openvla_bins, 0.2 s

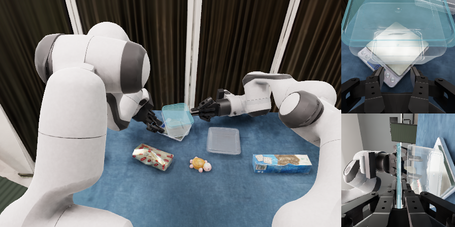R 101 -6 1116, -97 15 -16, 1 76 66, 7. L -49 56 1126, 63 49 60, 22 63 -74, 42. Camera 824, -1 -76 -65

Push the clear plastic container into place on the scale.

141 118 121 127 139 138 0 127 127 127 128 128 128 126
